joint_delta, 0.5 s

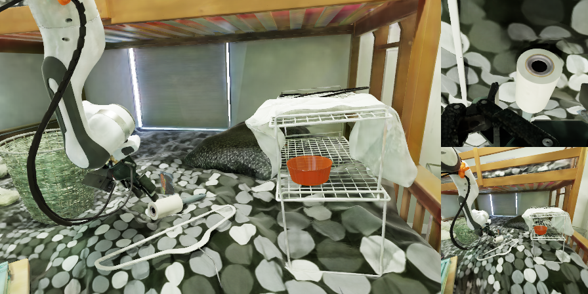R joints 9 24 26 -134 -94 155 101, 437 313 98, 46 -1 -89, -26 95 -15, 88. Camera 221 -488 492, 50 82 -29, 84 -54 -5

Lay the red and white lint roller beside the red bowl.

R516553489539453477542500
